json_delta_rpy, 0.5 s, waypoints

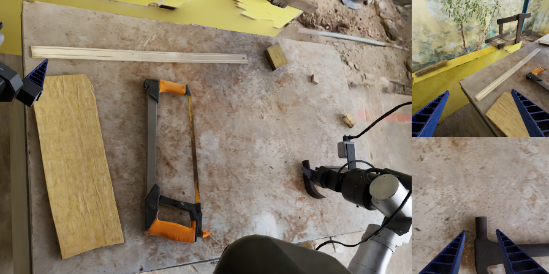R 506 -485 30, 52 14 -84, 28 -96 1, 52. L 438 313 204, 92 -27 -27, -28 -96 -1, 103. Camera 66 238 861, 42 -38 -83, 15 -87 47

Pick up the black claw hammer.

{"right": {"position": {"x": 4.7, "y": 2.8, "z": -14.9}, "rotation": {"roll": 0.2, "pitch": -0.1, "yaw": 0.0}, "grip": 0.50}}
